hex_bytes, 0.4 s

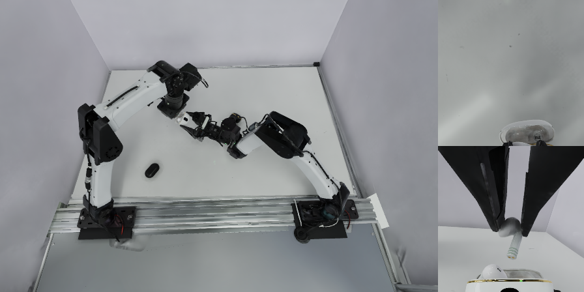R -141 742 536, -92 -14 37, 39 -24 89, 54. L -184 692 544, -22 93 29, 58 -12 81, 18. Camera 876, -1 87 49, 100 2 0

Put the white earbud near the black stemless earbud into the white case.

80080080080080080089979D81686B8168127CEF8B
